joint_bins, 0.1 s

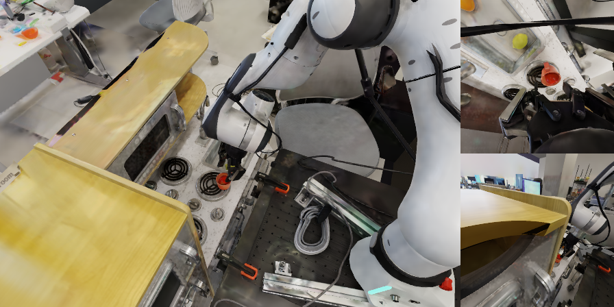R joints -40 51 21 -122 49 174 -127, 501 -146 88, 22 27 -94, -78 63 0, 65. Camera 240 315 922, 27 -53 -80, -89 -45 -1

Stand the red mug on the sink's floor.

159 126 103 128 117 121 153 202
